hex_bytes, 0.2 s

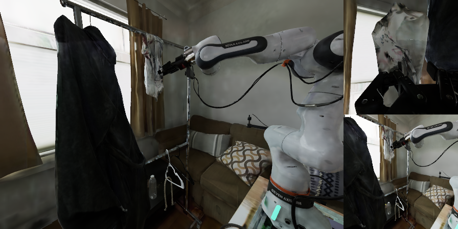R -63 -115 737, -86 38 33, -36 0 -93, 57. Camera 862, 0 19 98, 100 0 0

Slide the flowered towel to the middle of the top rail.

7E97FF6D580080080045C
